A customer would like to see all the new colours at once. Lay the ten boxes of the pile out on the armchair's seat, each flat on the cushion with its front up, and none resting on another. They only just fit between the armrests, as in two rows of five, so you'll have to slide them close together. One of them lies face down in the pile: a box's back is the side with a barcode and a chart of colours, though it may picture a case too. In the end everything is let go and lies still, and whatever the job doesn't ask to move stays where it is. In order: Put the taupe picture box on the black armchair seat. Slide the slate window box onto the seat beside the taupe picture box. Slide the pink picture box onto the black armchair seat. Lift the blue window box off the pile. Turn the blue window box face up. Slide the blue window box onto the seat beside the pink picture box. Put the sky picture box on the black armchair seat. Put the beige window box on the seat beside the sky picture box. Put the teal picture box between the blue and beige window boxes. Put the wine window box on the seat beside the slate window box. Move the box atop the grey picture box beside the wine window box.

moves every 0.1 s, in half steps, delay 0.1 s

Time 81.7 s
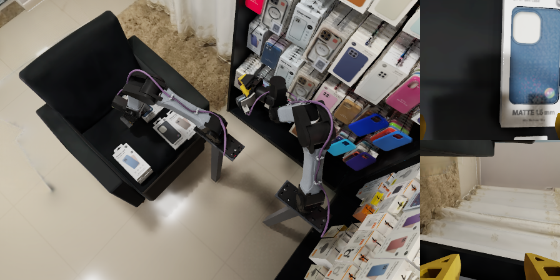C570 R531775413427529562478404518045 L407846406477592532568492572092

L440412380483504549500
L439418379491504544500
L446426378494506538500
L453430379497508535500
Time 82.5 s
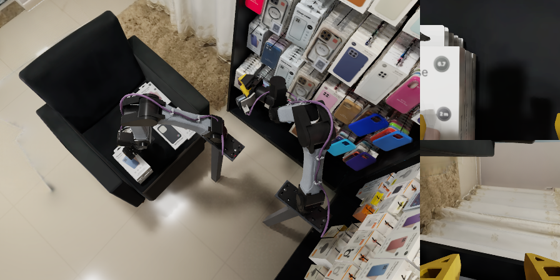C570 R531775413427529562478404518045 L413841363467592522566506575092

L455468422498516527500
L453482456498516524500
L450494476498514521500
L452494493498512518500
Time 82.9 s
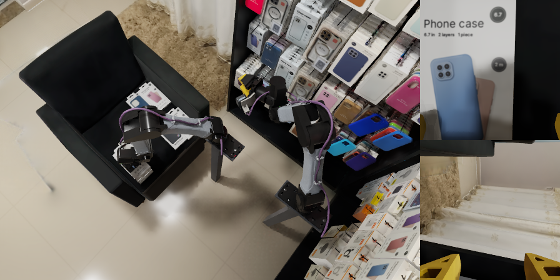C570 R531775413427529562478404518045 L412841350463590523566509574092

L456490497499510517500
L456480497499508517500
L453478497498506518500
L453478497498506518500
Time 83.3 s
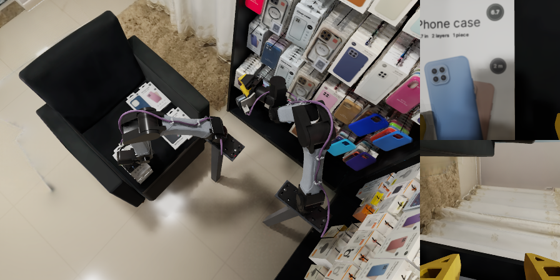C570 R531775413427529562478404518045 L412842350463590524568508573092

L455478496498506518500
L459480494498504515500
L473486498500504511500
L486492500500502506500
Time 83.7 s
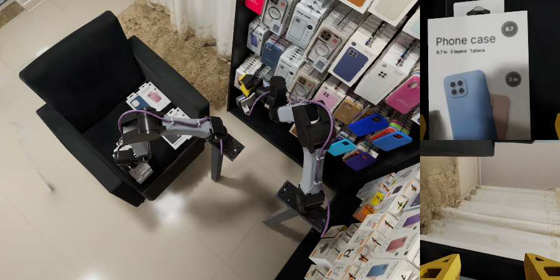C570 R531775413427529562478404518045 L408841350459588524569513571092

L494496500
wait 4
L500506500
L501514499500496500500
L501520499
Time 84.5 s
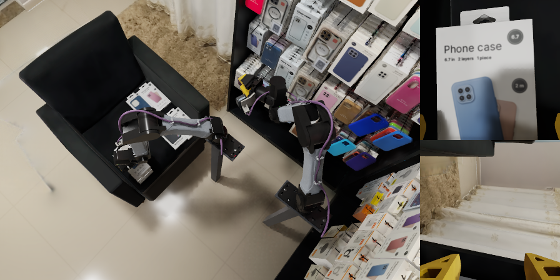C570 R531775413427529562478404518045 L406840350457587525570515570092

L504528499
L504530496
L499526493
L493518490
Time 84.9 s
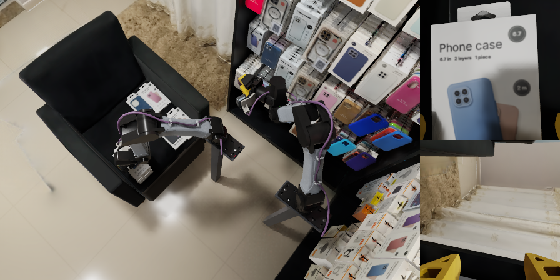C570 R531775413427529562478404518045 L406843350457587525569515570092

L493512487501498499500
L500512489506498492500
L510516493509498486500
L520522498513498479500
